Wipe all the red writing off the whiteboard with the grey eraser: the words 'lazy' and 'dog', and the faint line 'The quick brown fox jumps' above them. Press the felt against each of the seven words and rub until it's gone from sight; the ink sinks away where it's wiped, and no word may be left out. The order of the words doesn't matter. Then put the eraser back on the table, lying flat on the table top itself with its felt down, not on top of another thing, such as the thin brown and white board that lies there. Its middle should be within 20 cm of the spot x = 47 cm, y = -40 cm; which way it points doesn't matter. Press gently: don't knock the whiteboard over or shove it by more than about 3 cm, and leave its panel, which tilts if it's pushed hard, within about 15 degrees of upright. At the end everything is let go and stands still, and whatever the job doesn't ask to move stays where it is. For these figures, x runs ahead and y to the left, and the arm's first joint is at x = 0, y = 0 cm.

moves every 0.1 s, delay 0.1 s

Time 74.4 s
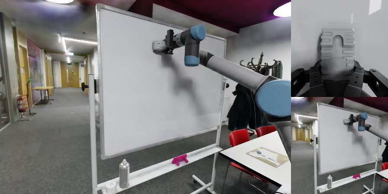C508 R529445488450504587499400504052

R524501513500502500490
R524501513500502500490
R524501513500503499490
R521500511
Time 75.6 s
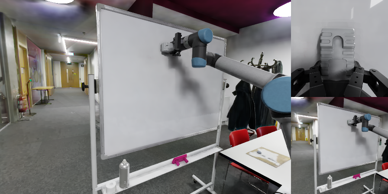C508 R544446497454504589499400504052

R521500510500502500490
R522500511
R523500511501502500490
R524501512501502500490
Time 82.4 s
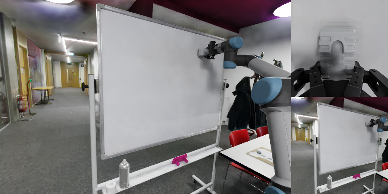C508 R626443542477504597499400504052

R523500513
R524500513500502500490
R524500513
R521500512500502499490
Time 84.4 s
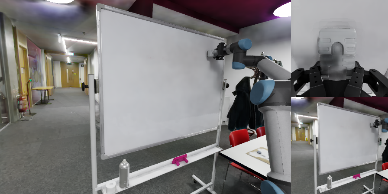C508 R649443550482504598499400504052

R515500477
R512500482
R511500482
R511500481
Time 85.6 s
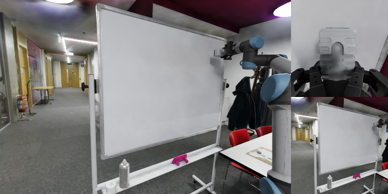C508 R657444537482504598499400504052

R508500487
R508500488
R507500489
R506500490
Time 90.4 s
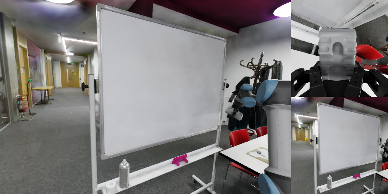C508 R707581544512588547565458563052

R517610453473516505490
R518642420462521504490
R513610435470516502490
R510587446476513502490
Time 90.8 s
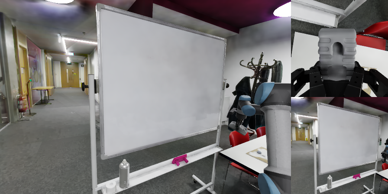C508 R712613530513597518577478560052

R509605421468515501490
R506580437475512500490
R505592418469514499490
R503579425473512499490
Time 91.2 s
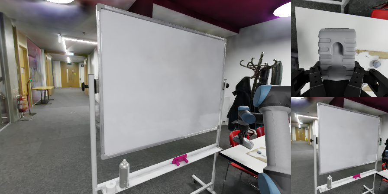C508 R714634514513599495584491554052

R502559442479509499490
R501539460486505499490
R501522477492503500490
R500513488495501500490
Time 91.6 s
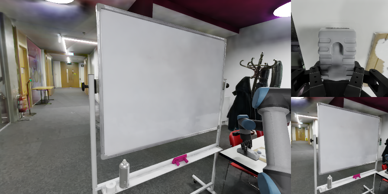C508 R715647501513597478587499549052

R500508493
R500505496
R500504498
R500502499
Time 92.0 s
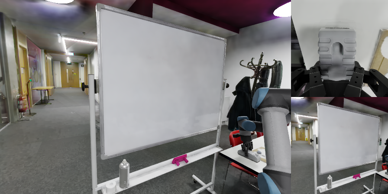C508 R715649499513596476587500549052

hold
hold
R500499502
R500498502
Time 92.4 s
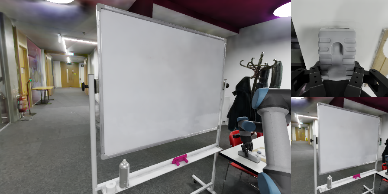C508 R715649499513596475587500549052

R500498502
R500498502
R500498502
R500498501
R500499501
R500501501
R500503501
R500504500
R500506500
R500507499
R499508499
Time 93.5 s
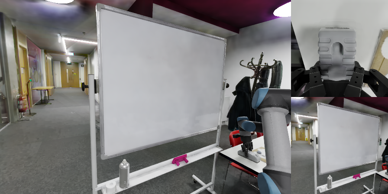C508 R715650500514596476587500549052

R499508498
R499508498
R499508497
R499508497
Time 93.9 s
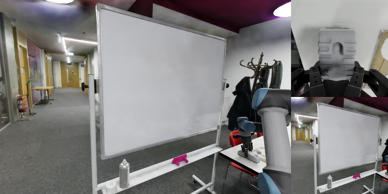C508 R715650500514596477587500549052

R499508497
R498508497
R498509496
R498509496
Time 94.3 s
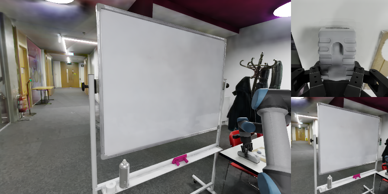C508 R715651500514596477587499549052

R498509496
R498509496
R499508496
R499507497
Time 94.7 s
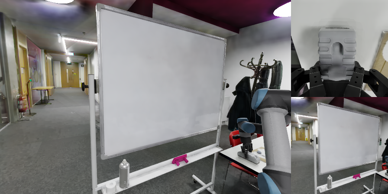C508 R715652500514596477587499549052

R499506497
R498506497
R498505497
R499505497
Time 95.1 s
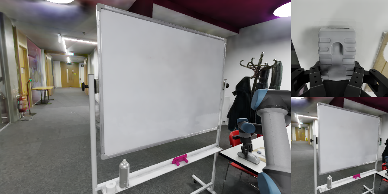C508 R715653500514596476587500549052

R499504497
R499503497
R499502498
hold
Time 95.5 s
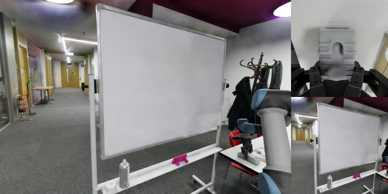C508 R715654499513596476587500549052

hold
hold
R500499500501500500533
R500499500501500500533
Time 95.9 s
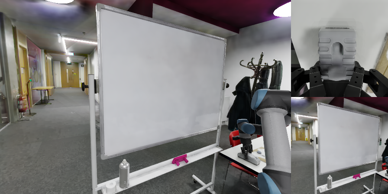C508 R715654499513596476587500549052

R500499500501500500533
R500499500500500500533
R501499500500500500529
R501498501500500500515
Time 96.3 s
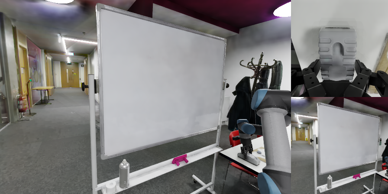C508 R715655499513596476587500549084

R501498501
R501498501
R501498501
R501498501
R501498501
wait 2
R500494501
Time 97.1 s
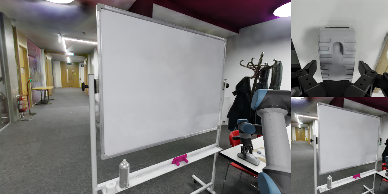C508 R715654499513596476587500549085

R500488501
R500483500
R500479500
R500477500
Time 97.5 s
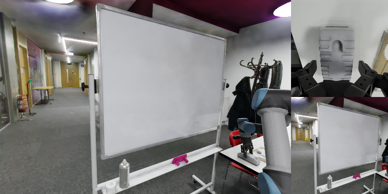C508 R715651499513596476587500549085

R500480500
R500479500
R499479500
R499478499
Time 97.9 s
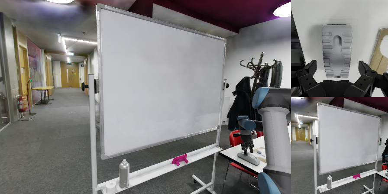C508 R715646499513596476587500549085

R499477499
R499476499
R500479500
R500485500
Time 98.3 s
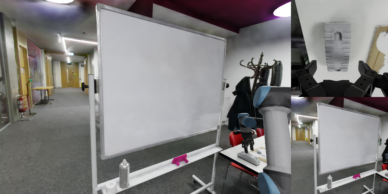C508 R715640499513596476587500549085

R500491500
R500495500
R500498500
hold
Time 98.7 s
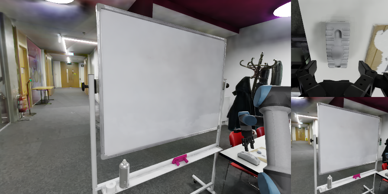C508 R715638499513596476587500549085

hold
hold
hold
hold
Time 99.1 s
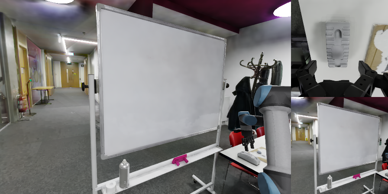C508 R715638499513596476587500549085

hold
hold
hold
hold
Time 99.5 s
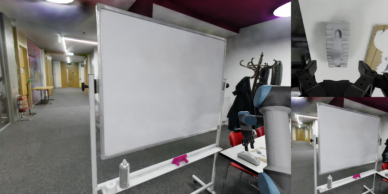C508 R715638499513596476587500549085

hold
hold
hold
hold
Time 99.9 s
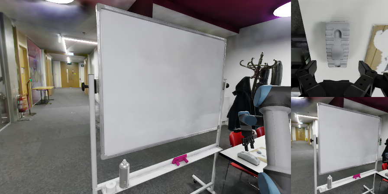C508 R715638499513596476587500549085

done
